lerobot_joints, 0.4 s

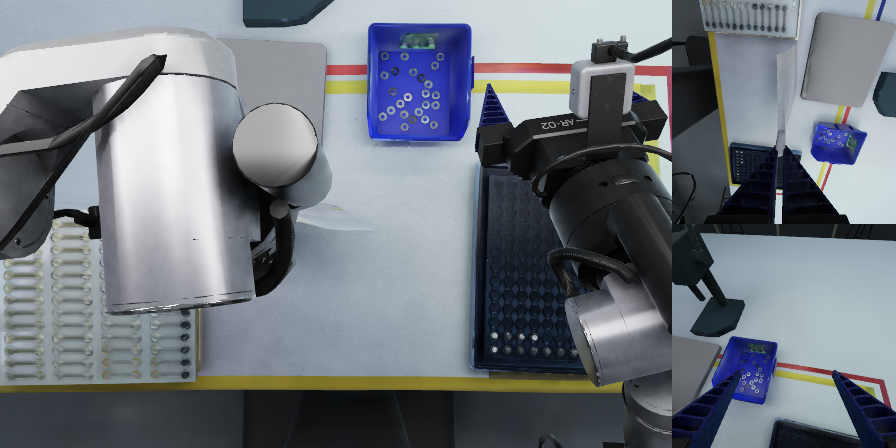R joints -10 -23 1 -137 -18 83 -76, 440 -219 226, 79 12 -60, 15 -99 -1, 103. L joints -95 49 -63 -109 100 94 -90, 306 45 291, -4 0 -100, 99 10 -4, 8. Camera 288 -23 848, 2 2 -100, 0 -100 -2
{"right_j1.pos": -10.4, "right_j2.pos": -23.1, "right_j3.pos": 1.5, "right_j4.pos": -137.2, "right_j5.pos": -17.8, "right_j6.pos": 82.5, "right_j7.pos": -76.2, "right_grip.pos": 100, "left_j1.pos": -95.0, "left_j2.pos": 49.2, "left_j3.pos": -62.5, "left_j4.pos": -108.8, "left_j5.pos": 100.3, "left_j6.pos": 93.5, "left_j7.pos": -90.2, "left_grip.pos": 8}

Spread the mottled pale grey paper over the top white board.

{"right_j1.pos": -13.6, "right_j2.pos": -23.3, "right_j3.pos": 1.4, "right_j4.pos": -136.4, "right_j5.pos": -18.6, "right_j6.pos": 87.4, "right_j7.pos": -74.9, "right_grip.pos": 100, "left_j1.pos": -97.6, "left_j2.pos": 57.1, "left_j3.pos": -63.9, "left_j4.pos": -104.4, "left_j5.pos": 102.6, "left_j6.pos": 93.7, "left_j7.pos": -75.3, "left_grip.pos": 0}
